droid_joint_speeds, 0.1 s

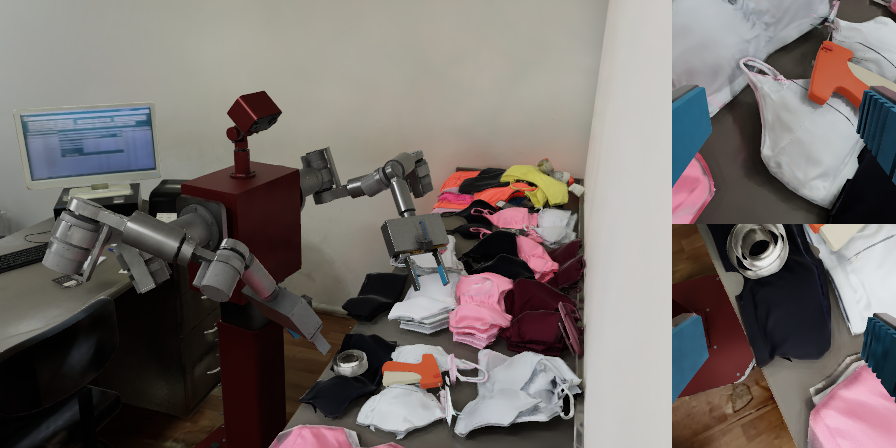R joints 31 39 130 92 -34 46 -68, 353 -266 179, 15 55 -82, 97 -26 0, 74. L joints -20 74 3 -99 -75 60 -54, 478 63 205, 56 -43 -71, -62 -78 -2, 66. Torso joints 84. Base. Camera 987 -1219 848, -48 81 -34, 86 51 0

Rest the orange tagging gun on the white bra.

[0.00, 0.00, 0.00, 0.00, 0.00, 0.00, 0.00, 0.00, -0.19, -0.35, -0.20, -0.48, -0.06, 0.30, -0.35, 0.10, 0.000, 0.000, 0.000, 0.00]
